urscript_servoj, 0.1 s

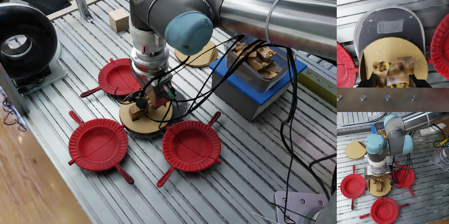R joints -2 -79 98 -109 -90 99, 554 94 82, 0 0 -100, -98 17 0, 49. Camera 141 399 729, 44 -39 -81, -65 -76 2
servoj([-0.0309, -1.3738, 1.7068, -1.8973, -1.5675, 1.7250])
rq_move(141)

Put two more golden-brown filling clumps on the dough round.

servoj([-0.0301, -1.3647, 1.7266, -1.9244, -1.5680, 1.7261])
rq_move(235)
